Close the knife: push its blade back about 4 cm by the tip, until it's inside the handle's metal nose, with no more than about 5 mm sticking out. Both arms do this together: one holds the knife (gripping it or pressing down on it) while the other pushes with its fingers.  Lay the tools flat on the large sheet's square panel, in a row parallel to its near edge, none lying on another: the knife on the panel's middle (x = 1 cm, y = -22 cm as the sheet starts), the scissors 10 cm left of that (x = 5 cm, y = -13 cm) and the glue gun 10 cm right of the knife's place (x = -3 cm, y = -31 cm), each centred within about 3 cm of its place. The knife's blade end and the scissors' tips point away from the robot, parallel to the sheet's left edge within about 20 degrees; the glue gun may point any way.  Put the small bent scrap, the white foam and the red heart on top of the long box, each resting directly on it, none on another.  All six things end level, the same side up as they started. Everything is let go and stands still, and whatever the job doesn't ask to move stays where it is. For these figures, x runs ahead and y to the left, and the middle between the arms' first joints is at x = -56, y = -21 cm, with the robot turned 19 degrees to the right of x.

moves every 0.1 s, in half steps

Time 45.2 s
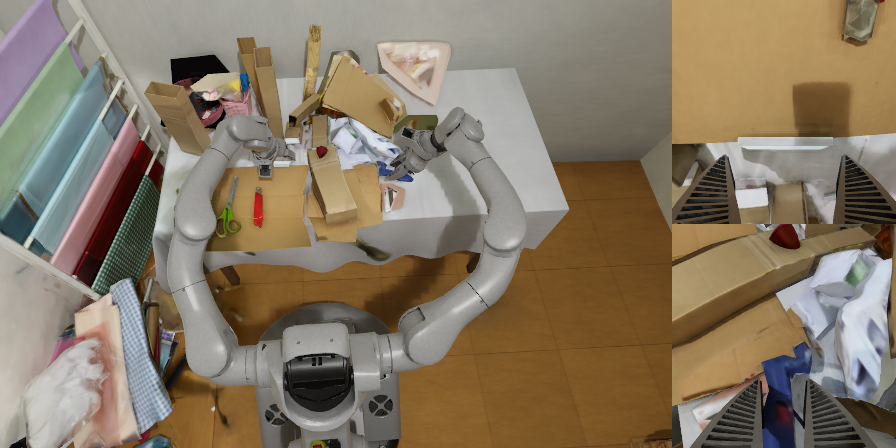C562 R549773446458589518528494596047e601706349 L451783465498591542400497502119e427691355

L500512500
L500508500
L500508500
L502510500
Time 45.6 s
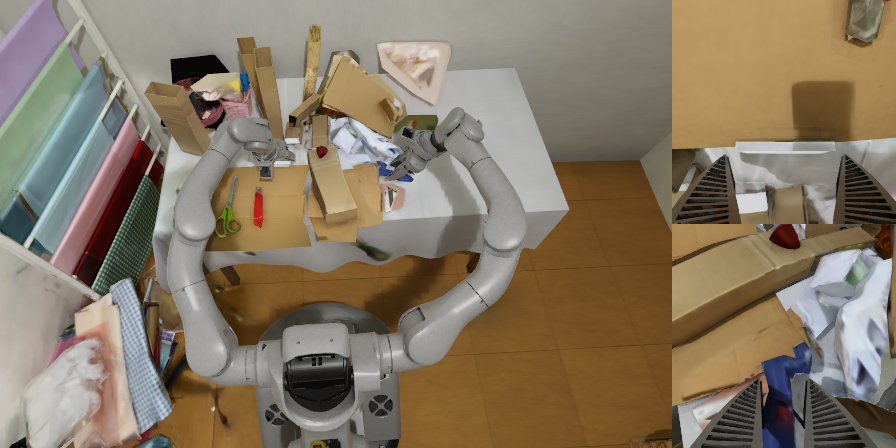C562 R549773446458589518528494596047e601706349 L451785465498591542400497502119e426692355

L500512498
L500508498
L500504500
L500504500
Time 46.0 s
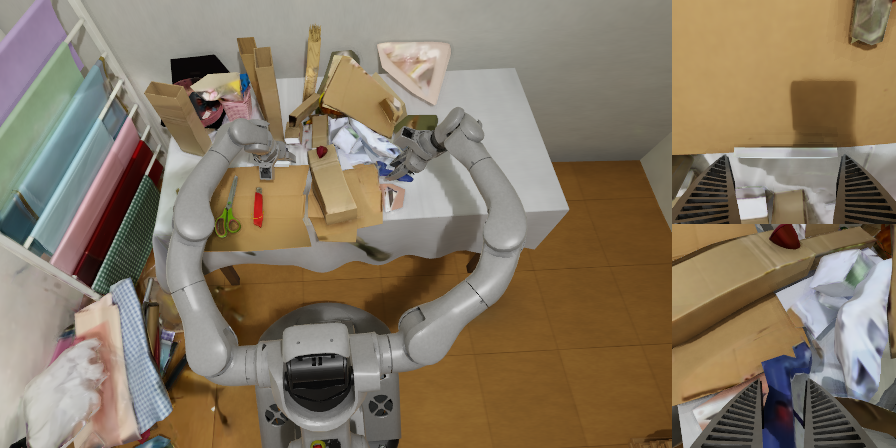C562 R549773446458589518528494596047e601706349 L451786465498591542400497502119e425692355

L500506500
L500506500
L500506500
L502506500
